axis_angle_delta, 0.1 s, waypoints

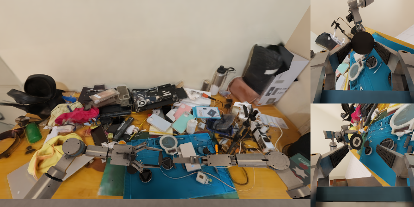R 331 -95 167, 19 89 -41, 36 -46 -82, 77. L 346 -13 157, 1 -97 -25, -77 15 -62, 65. Base. Camera 50 2 766, 74 1 -67, 0 -100 -1

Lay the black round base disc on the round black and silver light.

right position: -0.1 0.3 0.1; rotation: 0.70 -0.55 0.46 2.4; gripper: 7.9
left position: -0.2 -0.2 0.4; rotation: -1.00 0.04 -0.01 2.4; gripper: 6.0
base: 0.0 0.0 0.0
